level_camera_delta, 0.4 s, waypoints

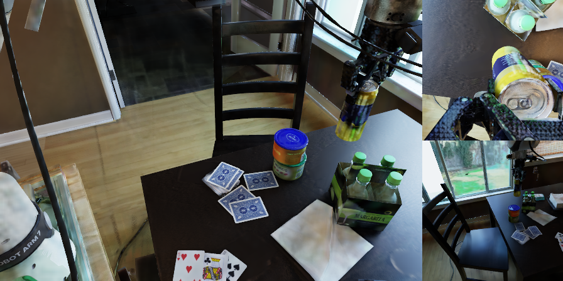R 315 348 533, 1 100 1, -89 1 -45, 59. Camera 623, -3 66 76, 100 4 0

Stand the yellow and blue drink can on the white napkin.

R467452431499514502460
